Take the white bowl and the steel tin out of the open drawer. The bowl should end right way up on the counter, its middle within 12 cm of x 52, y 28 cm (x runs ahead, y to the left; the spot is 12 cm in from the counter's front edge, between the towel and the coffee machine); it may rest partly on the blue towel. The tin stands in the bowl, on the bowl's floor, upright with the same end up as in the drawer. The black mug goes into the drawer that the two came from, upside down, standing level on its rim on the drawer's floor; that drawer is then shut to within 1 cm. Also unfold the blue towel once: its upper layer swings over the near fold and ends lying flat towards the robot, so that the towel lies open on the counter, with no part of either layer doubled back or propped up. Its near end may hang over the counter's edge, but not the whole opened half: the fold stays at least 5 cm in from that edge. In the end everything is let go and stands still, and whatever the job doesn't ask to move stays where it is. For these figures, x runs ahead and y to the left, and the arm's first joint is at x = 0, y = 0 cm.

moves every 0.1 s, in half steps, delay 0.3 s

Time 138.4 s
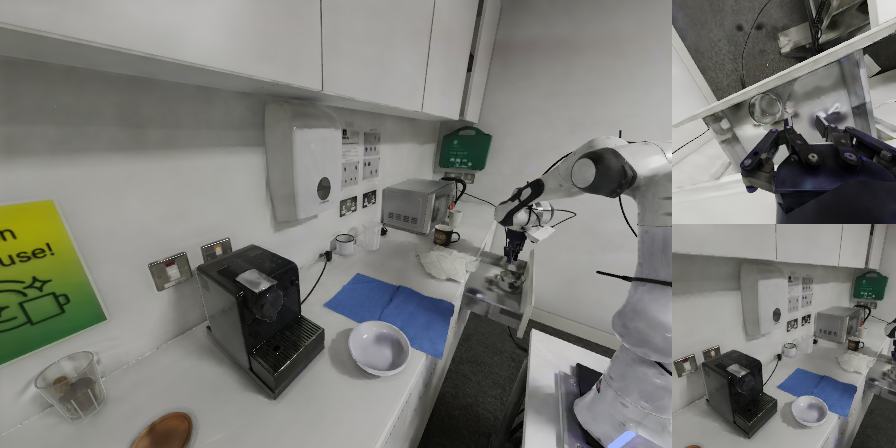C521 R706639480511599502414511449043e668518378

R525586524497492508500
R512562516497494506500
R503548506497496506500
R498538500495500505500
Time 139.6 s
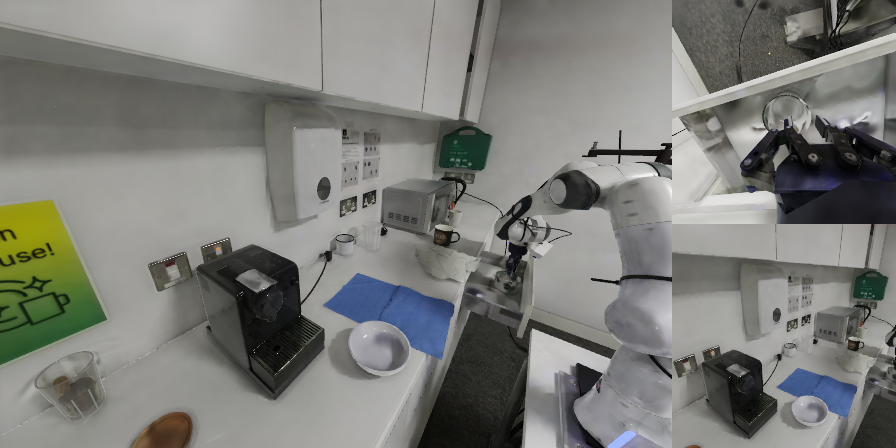C521 R715659488506600505419508442043e674530393

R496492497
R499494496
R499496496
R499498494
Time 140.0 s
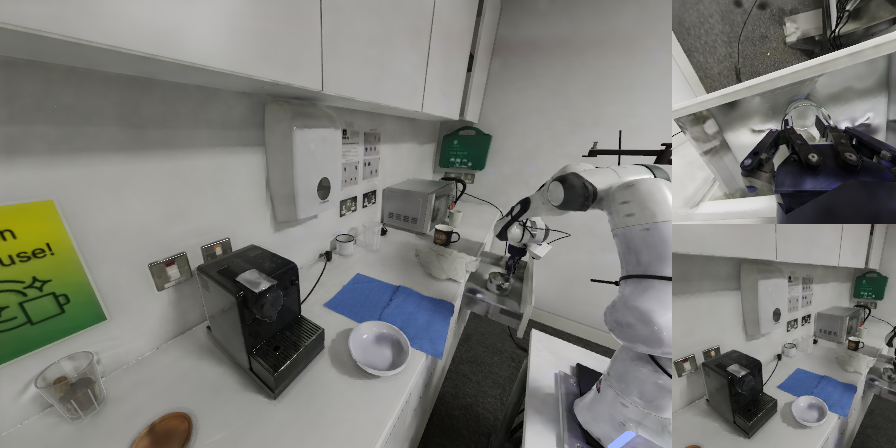C521 R716661488506600503419507442043e674532394

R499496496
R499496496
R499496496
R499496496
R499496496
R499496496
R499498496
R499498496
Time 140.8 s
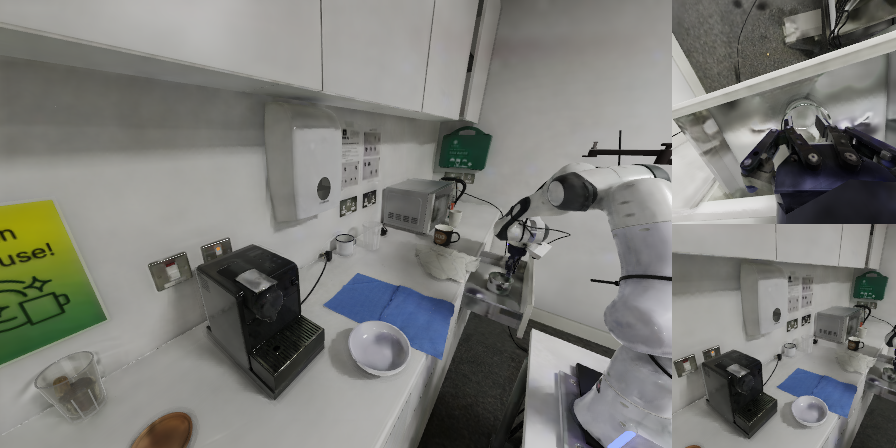C521 R715660488506600503419506442043e674532394

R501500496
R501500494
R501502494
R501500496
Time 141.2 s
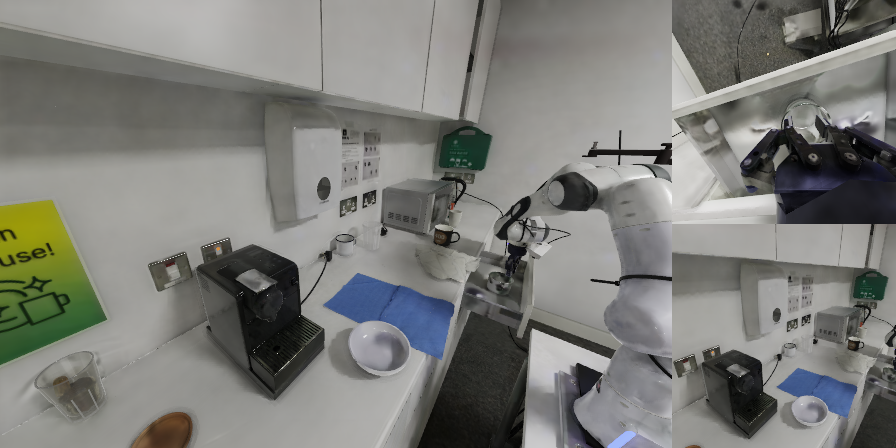C521 R715660488505600503419506442043e674532394

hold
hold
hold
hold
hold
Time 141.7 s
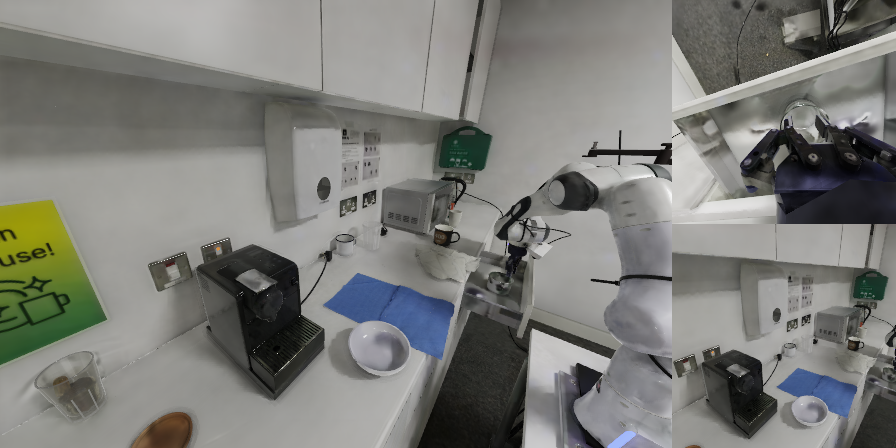C521 R715660487505600503419506442043e674531393

R484502500
R468504498
R444504494
R428504492
R424506493
R428508492
R452524493
R474538496
